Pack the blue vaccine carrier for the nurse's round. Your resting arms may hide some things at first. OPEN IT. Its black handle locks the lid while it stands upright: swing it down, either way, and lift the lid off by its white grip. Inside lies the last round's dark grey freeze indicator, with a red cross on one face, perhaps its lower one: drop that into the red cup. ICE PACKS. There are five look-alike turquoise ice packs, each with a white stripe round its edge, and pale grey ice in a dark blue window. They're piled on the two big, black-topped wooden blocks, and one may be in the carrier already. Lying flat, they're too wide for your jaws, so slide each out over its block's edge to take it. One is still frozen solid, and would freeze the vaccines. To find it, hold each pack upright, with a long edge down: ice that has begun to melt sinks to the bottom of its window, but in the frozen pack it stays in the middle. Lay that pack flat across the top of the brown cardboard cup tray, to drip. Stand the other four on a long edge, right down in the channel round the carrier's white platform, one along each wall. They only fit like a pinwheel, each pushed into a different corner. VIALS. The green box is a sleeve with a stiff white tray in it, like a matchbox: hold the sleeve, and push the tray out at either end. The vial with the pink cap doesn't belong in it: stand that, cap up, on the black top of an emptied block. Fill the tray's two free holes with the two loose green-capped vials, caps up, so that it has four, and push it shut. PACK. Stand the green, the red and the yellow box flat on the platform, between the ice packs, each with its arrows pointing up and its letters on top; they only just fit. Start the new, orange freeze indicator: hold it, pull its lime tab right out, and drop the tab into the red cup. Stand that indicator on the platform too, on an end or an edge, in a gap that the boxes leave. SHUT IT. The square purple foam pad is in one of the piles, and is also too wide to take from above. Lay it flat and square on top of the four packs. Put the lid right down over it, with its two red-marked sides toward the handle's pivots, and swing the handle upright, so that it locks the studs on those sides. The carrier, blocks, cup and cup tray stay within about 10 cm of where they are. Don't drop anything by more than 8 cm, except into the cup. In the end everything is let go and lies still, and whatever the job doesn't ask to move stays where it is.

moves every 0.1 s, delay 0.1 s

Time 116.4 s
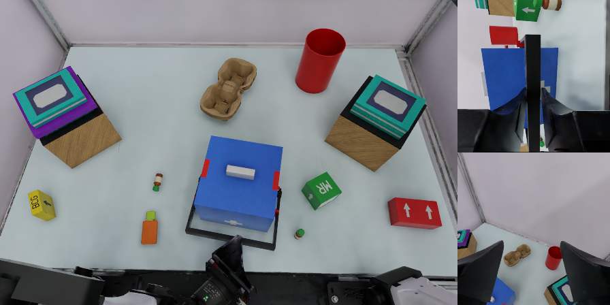C563 R551529317461487591592494539088 L507662274569527567494595469021

L499505501
L499505501
L499505501
L499504501
L500504501
L499503501
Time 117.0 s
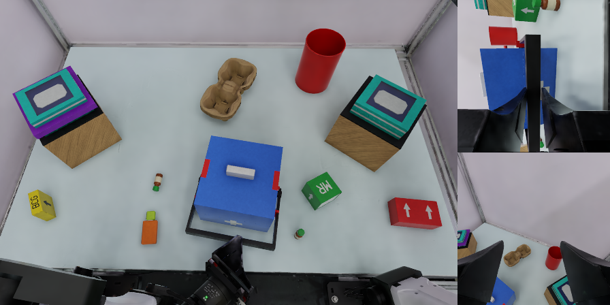C563 R551529317461487591592494539088 L507662274570527566494595468021

L500503501
L499502501
L499502501
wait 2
L500501501500499501540
L499501501500499501540
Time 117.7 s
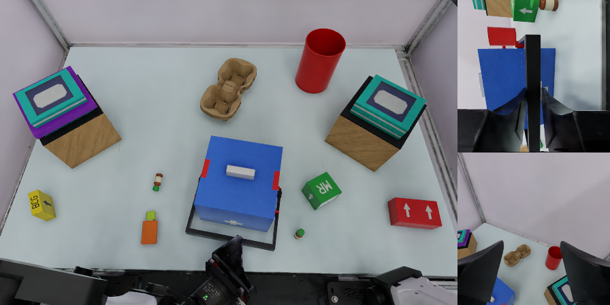C563 R551529317461487591592494539088 L507663274570528566493594467025

L499498501501499500533
L500494498
L501493498
L501493498
L500493499
L500493500
